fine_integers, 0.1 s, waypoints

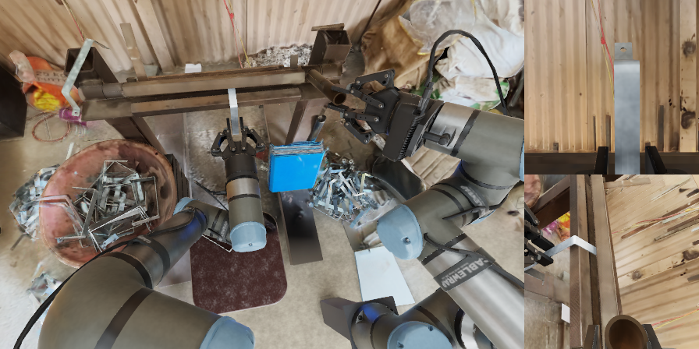R 514 -195 868, 67 64 -38, 56 -10 82, 32. L 588 2 688, 99 -1 -11, 1 100 0, 29. Camera 228 23 1286, 33 -11 -94, -16 -99 6
51360,-19501,86785,14788,19762,16234,3154,58826,211,68788,86,16789,-92,2895

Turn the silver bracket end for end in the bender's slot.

51023,-19175,85715,14302,19682,16372,3148,58918,193,68773,148,16692,-65,2914
